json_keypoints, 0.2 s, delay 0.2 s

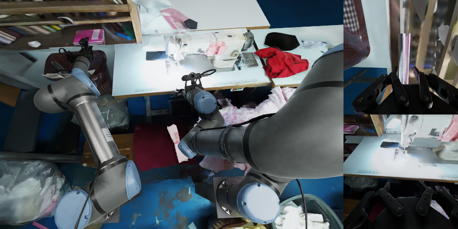R 529 -104 120, 68 12 -72, 18 -98 0, 87. L 947 515 66, 100 2 -8, 8 0 100, 50. Camera 79 -1 810, 40 -3 -92, -3 -100 2
{"right": {"points": [447.4, -118.7, 206.5, 519.4, -51.2, 119.8, 538.2, -156.3, 119.4]}, "left": {"points": [827.1, 512.2, 75.5, 949.4, 514.7, 101.5, 944.1, 514.4, 31.5]}}

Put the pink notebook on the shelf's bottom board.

{"right": {"points": [447.4, -118.8, 206.5, 519.2, -51.1, 119.7, 538.1, -156.6, 119.3]}, "left": {"points": [809.5, 511.9, 76.3, 931.7, 514.3, 102.7, 926.6, 514.2, 32.6]}}
